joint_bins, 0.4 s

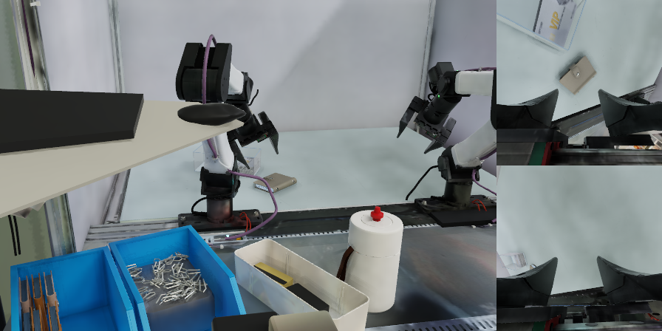R joints -3 41 32 -38 -4 37, 218 -286 121, 68 2 -73, -45 -77 -45, 83. L joints -20 63 37 -30 11 -31, 220 168 95, 45 -38 -81, 2 -90 44, 83. Camera -1033 393 534, 93 -14 -35, -15 -99 0

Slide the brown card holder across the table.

128 128 128 128 128 128 255 109 174 162 106 119 162 255
